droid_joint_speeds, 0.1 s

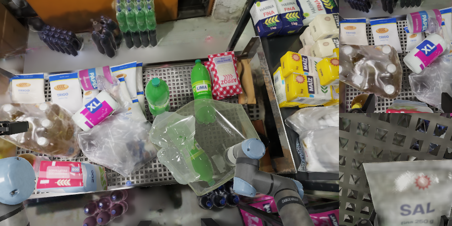R joints 73 -79 128 -133 -82 53, 443 -203 21, -6 16 -98, -94 -33 0, 71. L joints 102 -90 73 -93 -94 11, 524 481 494, 34 0 -94, 1 -100 0, 87. Camera 365 46 1082, 29 -1 -96, -3 -100 0

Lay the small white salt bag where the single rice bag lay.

[0.01, -0.12, -0.06, 0.19, 0.00, 0.01, 0.65, 0.00, 0.00, 0.00, 0.00, 0.00, 0.00, 0.00]
